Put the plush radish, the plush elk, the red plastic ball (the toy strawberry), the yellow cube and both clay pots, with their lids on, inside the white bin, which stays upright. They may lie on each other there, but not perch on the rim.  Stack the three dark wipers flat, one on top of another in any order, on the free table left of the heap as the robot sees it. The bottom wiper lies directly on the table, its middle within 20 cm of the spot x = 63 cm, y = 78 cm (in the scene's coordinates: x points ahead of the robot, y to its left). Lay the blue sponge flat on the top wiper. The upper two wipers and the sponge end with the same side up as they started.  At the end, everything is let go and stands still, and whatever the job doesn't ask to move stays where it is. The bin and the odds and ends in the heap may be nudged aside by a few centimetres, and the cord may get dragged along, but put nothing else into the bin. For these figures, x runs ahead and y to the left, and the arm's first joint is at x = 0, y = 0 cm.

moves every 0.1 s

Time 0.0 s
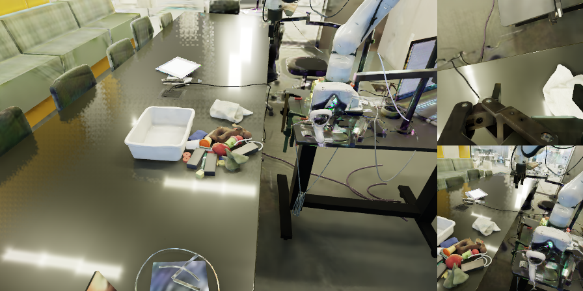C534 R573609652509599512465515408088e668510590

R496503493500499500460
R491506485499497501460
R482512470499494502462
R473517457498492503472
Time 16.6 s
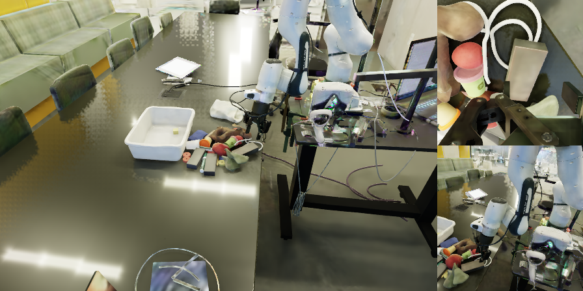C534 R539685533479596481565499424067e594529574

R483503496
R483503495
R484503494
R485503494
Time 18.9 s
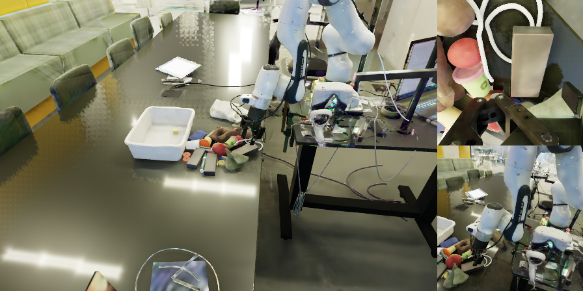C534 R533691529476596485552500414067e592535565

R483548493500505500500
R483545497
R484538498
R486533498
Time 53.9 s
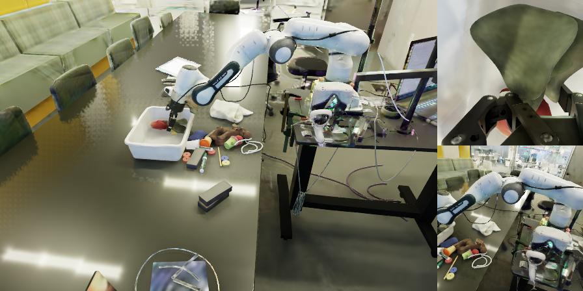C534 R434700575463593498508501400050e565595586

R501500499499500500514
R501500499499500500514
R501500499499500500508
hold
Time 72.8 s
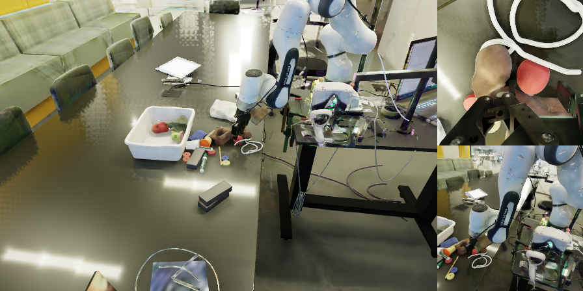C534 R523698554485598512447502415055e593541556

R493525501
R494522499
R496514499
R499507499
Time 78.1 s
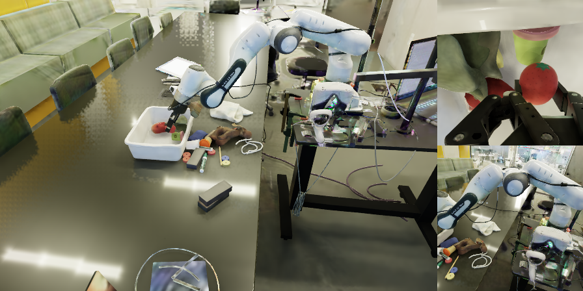C534 R436692558455589497487491401042e566583579

R482531490500499504490
R487528491501499503490
R493527491
R498525491
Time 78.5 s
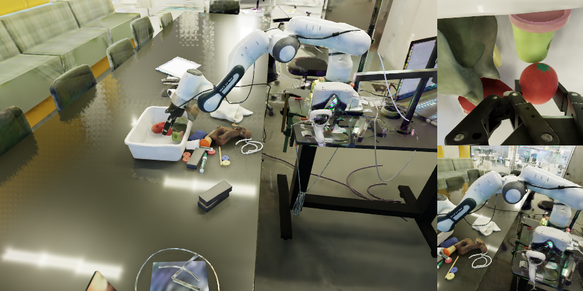C534 R433696558454589497487490401042e566592579

R499521491
R497513490
R495506490500499503490
R495503490
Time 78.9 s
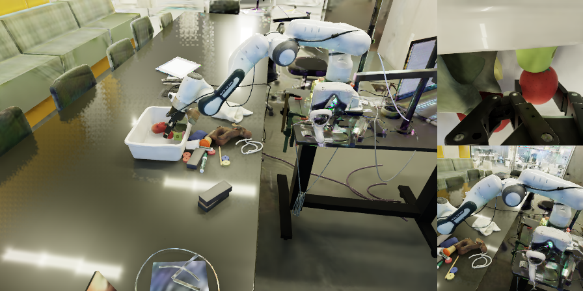C534 R433700558454589497487491401042e566596579

R496502491
R496501493
R497500495
R498500497
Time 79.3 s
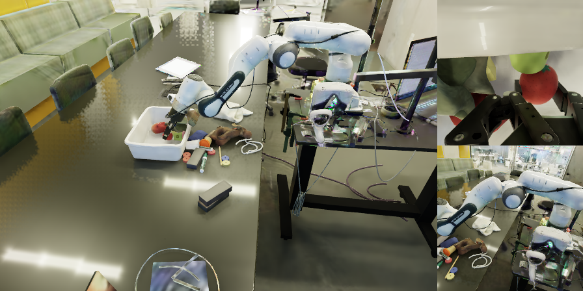C534 R432701556453588497488490401042e567598579

hold
hold
hold
hold
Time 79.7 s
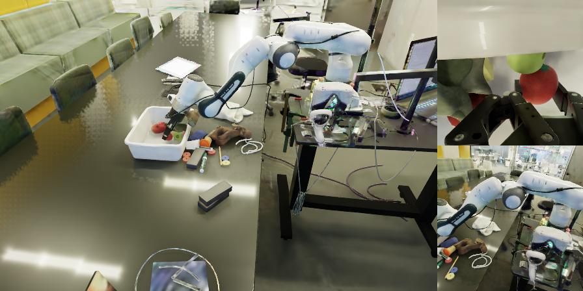C534 R432701555452588497488490401042e567599579

hold
hold
hold
hold
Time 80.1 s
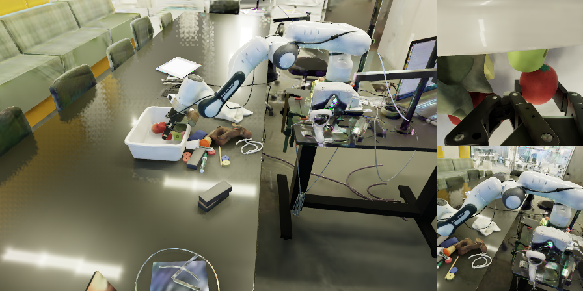C534 R432701556452588497488490401042e567599579

hold
hold
hold
R502500499500500499514
R502500500500500499509
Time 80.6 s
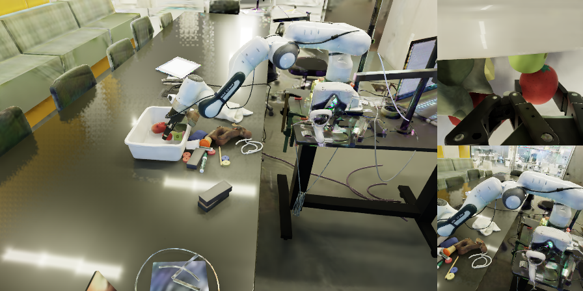C534 R432701556452588497488490401045e567599579

R501499500500500499509
hold
hold
hold
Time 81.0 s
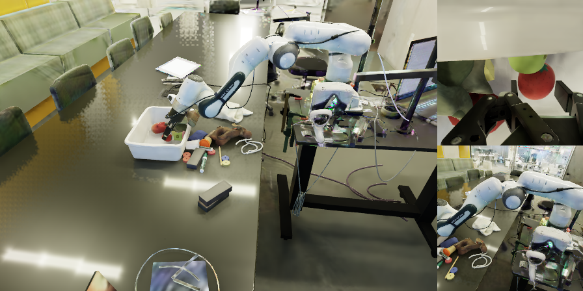C534 R432701556452588497488490401051e567599579

hold
hold
hold
hold
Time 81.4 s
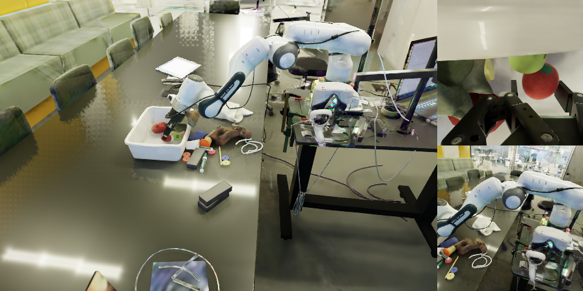C534 R432701556452588497488490401051e567598579

hold
R503491500
R505482500
R508466500
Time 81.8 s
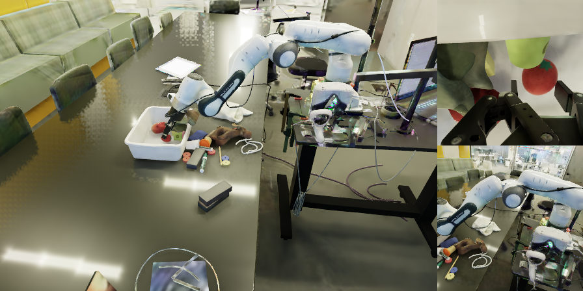C534 R432698556452588497488490401051e567595579

R511453500
R520438500
R529428501
R555442504502496495533
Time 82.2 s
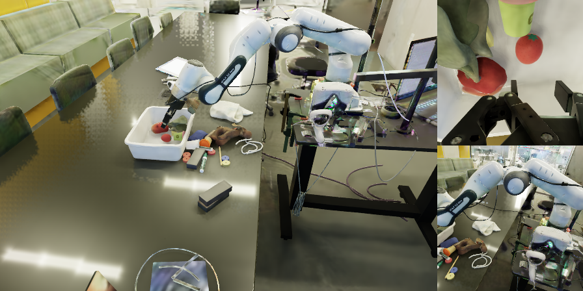C534 R434681556452588497488490401053e568577578

R578458507503493491533
R596483510504490488529
R609502510503488486520
R613513509503487485510
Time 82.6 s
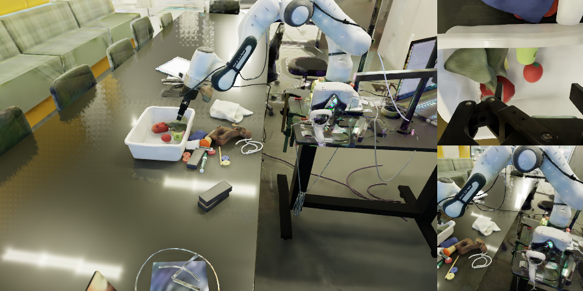C534 R456675559464593499493496400083e574553579

R608512508502487487500
R602507508502486488500
R597503507501486489500
R593501507501487489500
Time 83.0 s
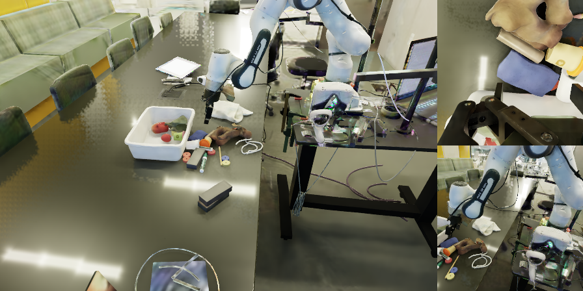C534 R487681563480598499503500400083e582540582

R589500507501487490500
R577503506501488491500
R565506505500489492500
R540509502499492496500
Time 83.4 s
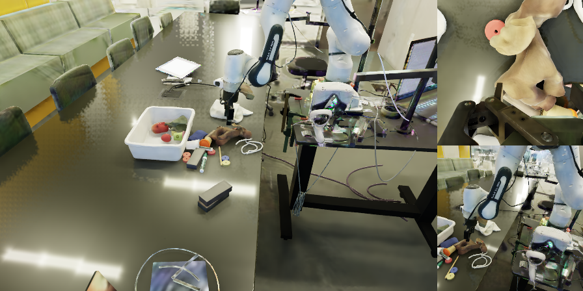C534 R512685566492600500512501401083e588532585

R520512500499494499500
R503507498498496502500
R493503496498496503500
R488501496498497504500
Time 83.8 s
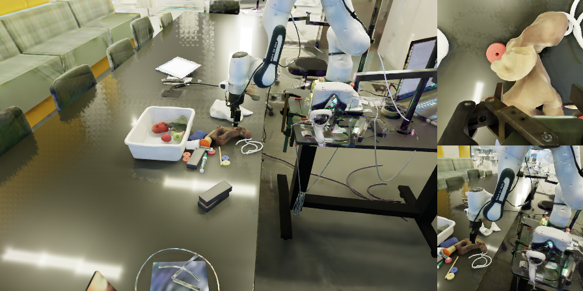C534 R519687567495600501515501401083e588532585

R486500496498497504500
R486500496498497504500
R486500496498497504500
R489500496498498503500
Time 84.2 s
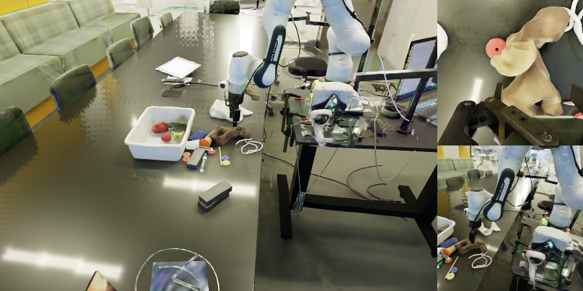C534 R517686567493600500516501401083e588532585

R491502497
R494502498
R495502498
R497502499
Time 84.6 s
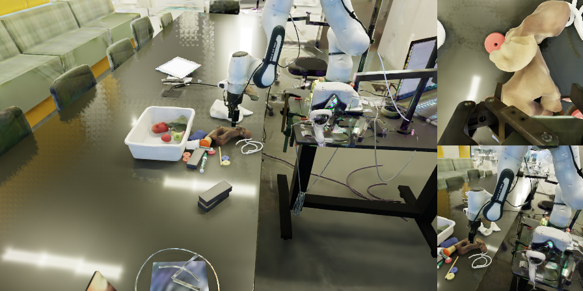C534 R516687566491600498517500401083e588532586

R498501499
hold
hold
hold
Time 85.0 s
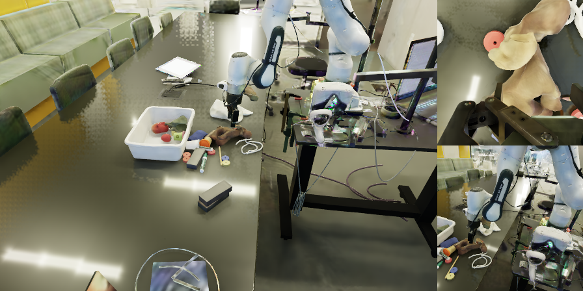C534 R515687566491600498517500401083e587533586

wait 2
R500506500500498500500
R499513501500496500500
R498525501500495500500
R496535500500495500500
R495540500500496500500
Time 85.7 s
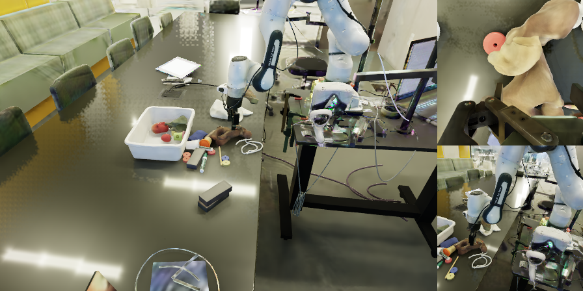C534 R515693566492600498521500402083e584537586

R494542499
R493536500
R492530502
R492524503
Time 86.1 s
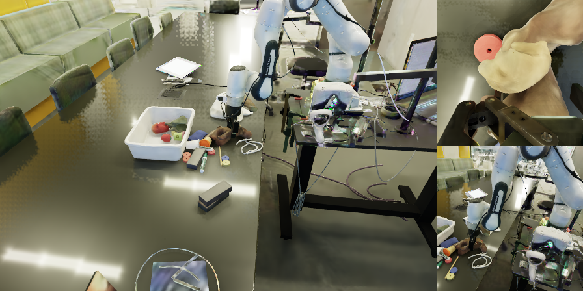C534 R515703565493600497523499403083e578544585

R493520503
R496512503
R498505503
R499501504
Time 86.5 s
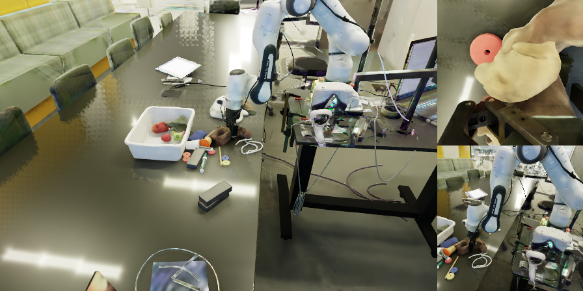C534 R514707565493600497523499403083e576548585

R499499504
R499499504
R499499504
R499499504502500501460
R499499503502500501460
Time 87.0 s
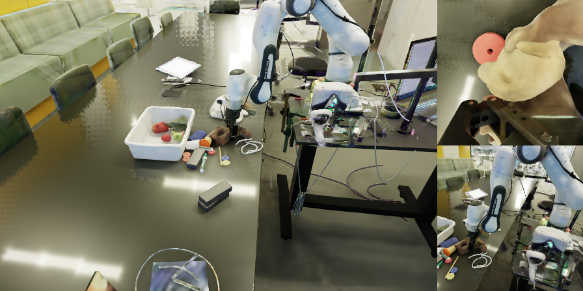C534 R514707566492600497523499403075e576548585

R500499501501500500460
R501499499501500500460
R501499499500500500460
R501499500500501500460
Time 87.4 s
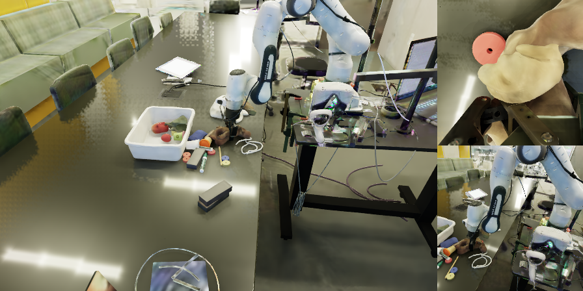C534 R514707566492600498524500403060e576548584

R501499500500501500460
hold
hold
hold
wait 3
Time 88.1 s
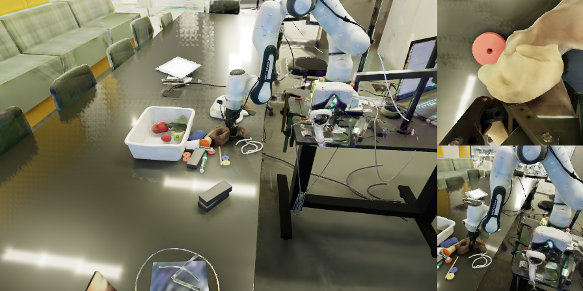C534 R514707566492600498523500403059e576548584

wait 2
R504491500
R506482501
R508467501499502501490
R509454502498504502490
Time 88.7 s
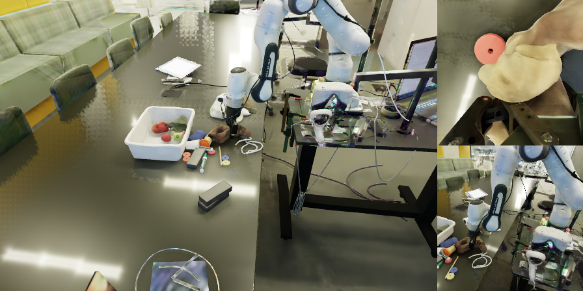C534 R514703566491600498522500402057e579544584

R508437501497508503490
R507424501495511505460
R500415498494515506460
R494411496492518507460
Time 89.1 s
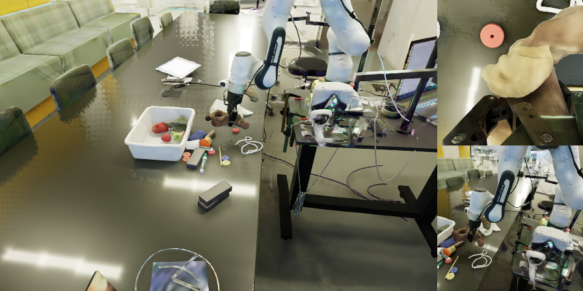C534 R512683565483598496510497401048e588531586

R474426491492520508460
R456443485492520507460
R439469480492519506460
R426488475492518505490
